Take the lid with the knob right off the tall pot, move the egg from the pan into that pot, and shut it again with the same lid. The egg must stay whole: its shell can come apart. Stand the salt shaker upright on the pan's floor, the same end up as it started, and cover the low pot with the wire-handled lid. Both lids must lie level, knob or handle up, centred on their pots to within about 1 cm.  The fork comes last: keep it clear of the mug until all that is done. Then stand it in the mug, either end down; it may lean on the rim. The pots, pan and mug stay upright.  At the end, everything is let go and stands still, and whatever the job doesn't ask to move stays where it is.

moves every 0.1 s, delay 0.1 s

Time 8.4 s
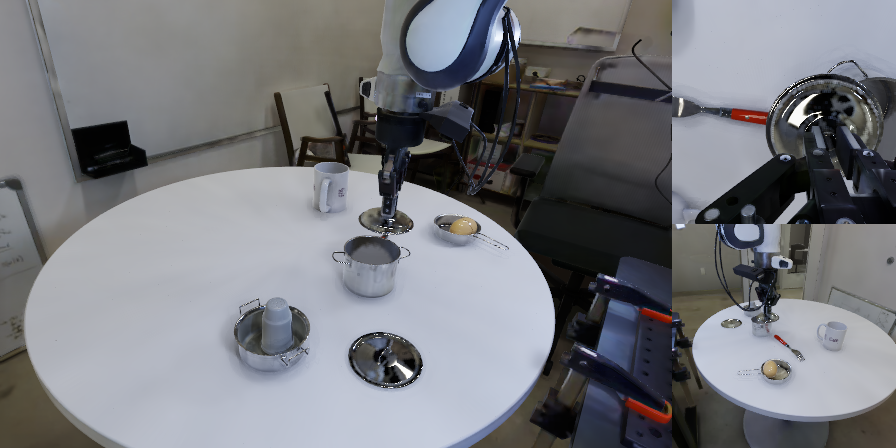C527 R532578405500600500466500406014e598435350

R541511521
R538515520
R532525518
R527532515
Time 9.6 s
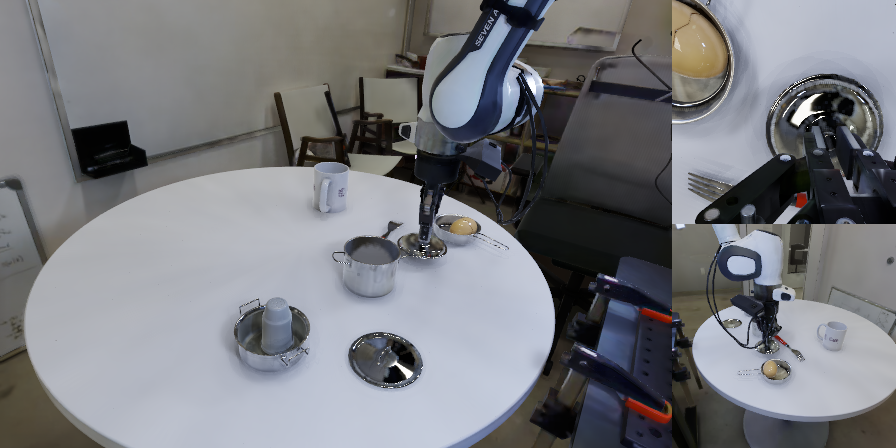C527 R549598416501600499466500406014e596443362

R499509502
R499509502
R499509502
R499508501
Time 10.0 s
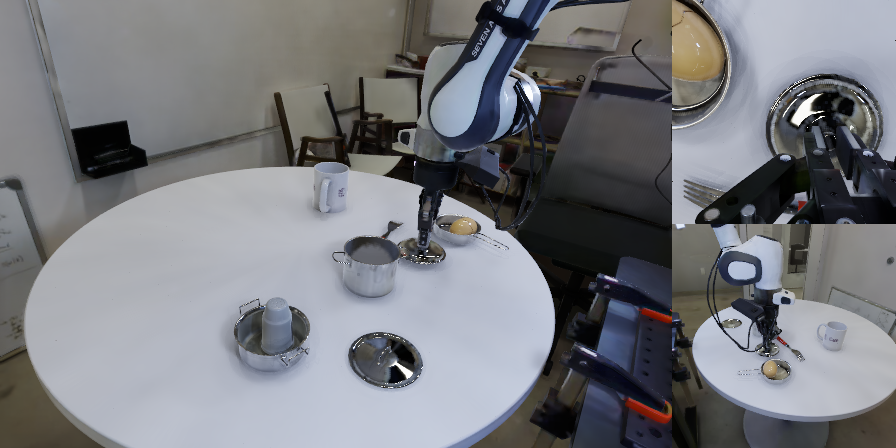C527 R549601416501600499466500406014e595445364

R499507501
R499505501
R499503501
hold
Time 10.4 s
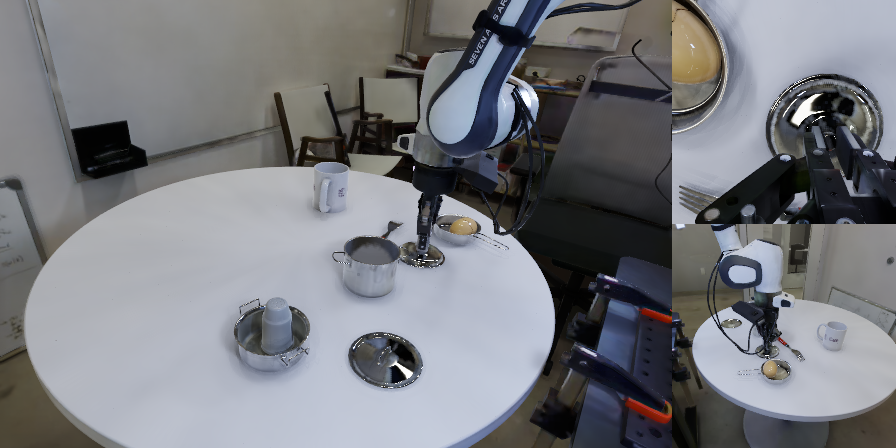C527 R549602416501600499466500406014e594446365

hold
hold
hold
R500500500500500500523
R500500500500500500522
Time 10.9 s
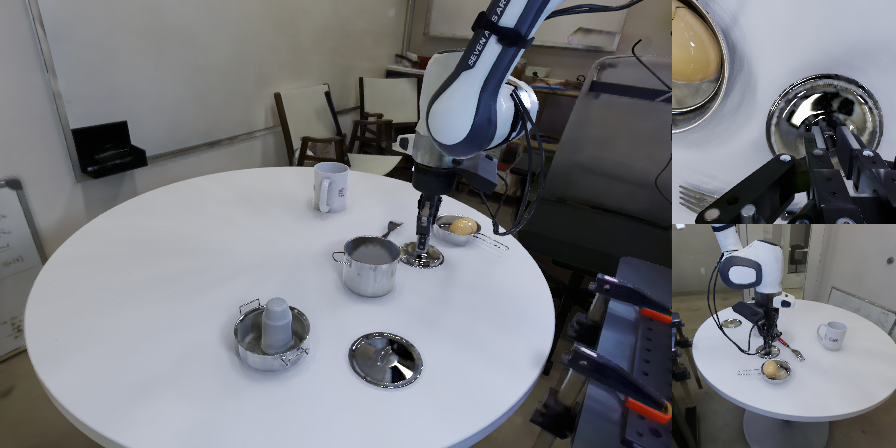C527 R549603416500600499466500406015e594446365

R500491500500498500522
R500482500499496500512
R504473504496489500526
R509465506492484499522
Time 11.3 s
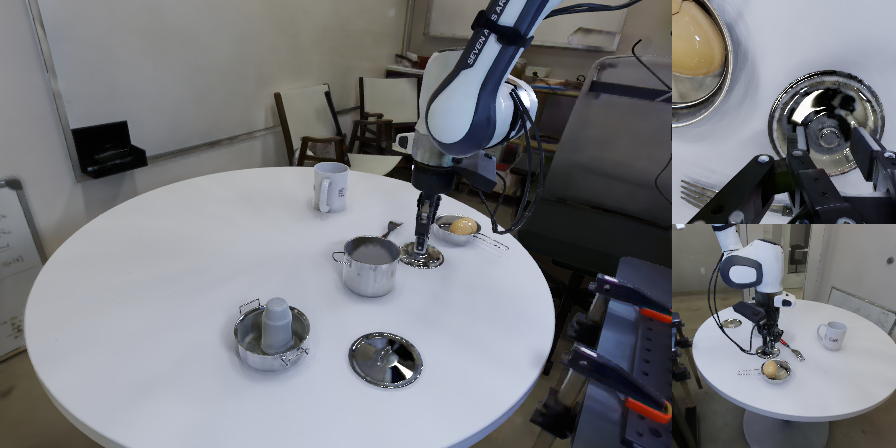C527 R549601417500600500470500405041e595445365

R515463510490479499519
R519464515489477498509
R522470517489476498500
R522475518488476498500
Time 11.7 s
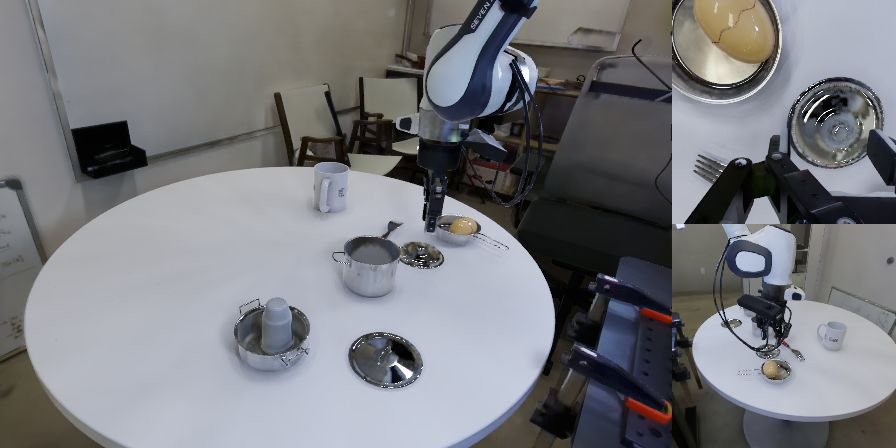C527 R554592423503600491491491401059e601443366

R521481519488476498500
R521484520488475498500
R521488522489475498500
R522492523489475498500
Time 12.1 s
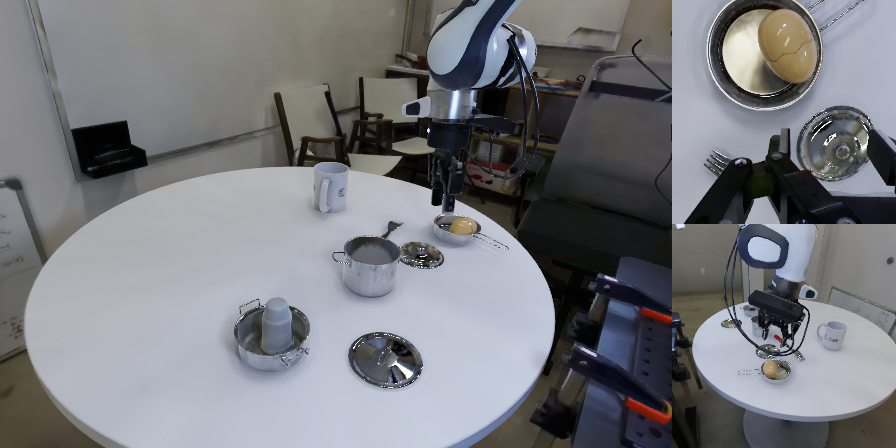C527 R560587430506598481515480403059e606443369

R524497524489475497500
R524500523490476497500
R519502519492481497500
R516506513493484497500
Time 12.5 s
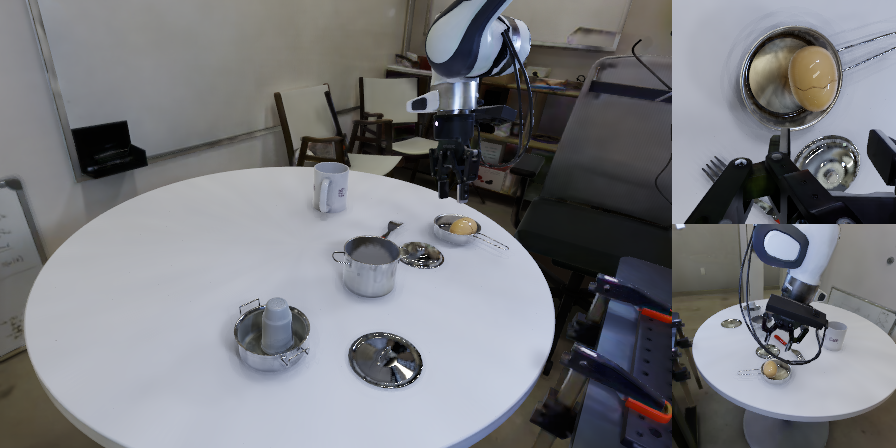C527 R567586436511596474536472411059e607447374

R513508508494486496500
R512509506495487496500
R510508505496489496500
R510505504496490497500
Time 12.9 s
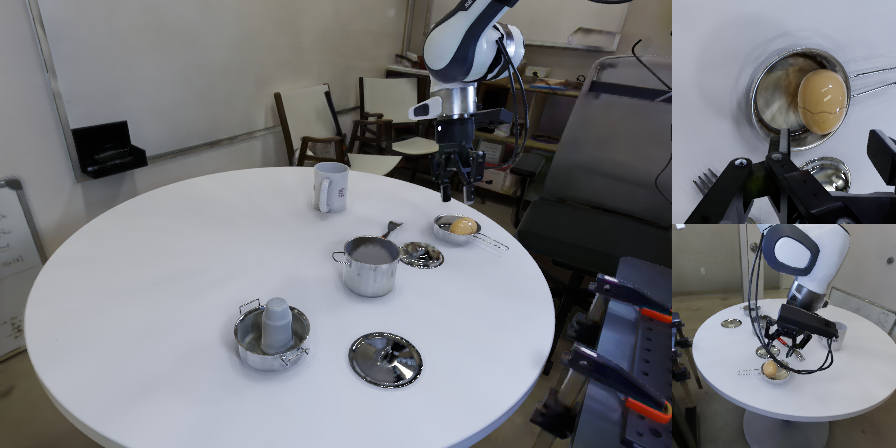C527 R570589438516594471547467418059e607451377

R509504502497493497500
R508504501498494497500
R507505500498495497500
R506503499499496497500
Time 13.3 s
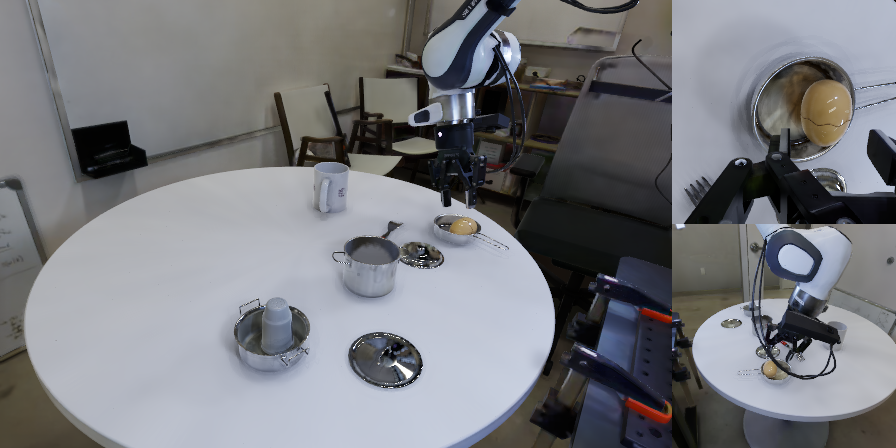C527 R571592438517594470551465421059e607453379

R505501500499497497500
R505498501500498497500
R505497501500498497500
R505497501500498497500
